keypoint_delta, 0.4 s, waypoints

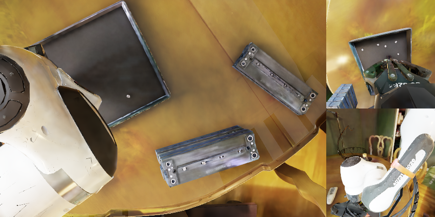R -96 660 -19, 0 100 -1, -27 1 96, 5. Camera 681, 15 98 -9, 99 -15 0

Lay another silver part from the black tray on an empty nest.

R499485498498501504501501495
